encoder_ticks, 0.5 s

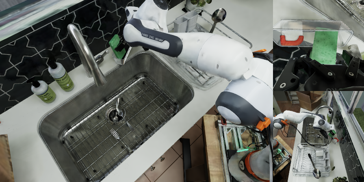R joints -29 38 -18 -77 41 140 -50, 654 -537 349, 53 -15 -84, 28 96 0, 88. Camera 514 107 1043, 4 -47 -88, -100 -7 -1
1722,2481,1841,1169,2513,3642,1477,88

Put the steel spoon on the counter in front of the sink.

1715,2484,1845,1184,2511,3635,1483,88
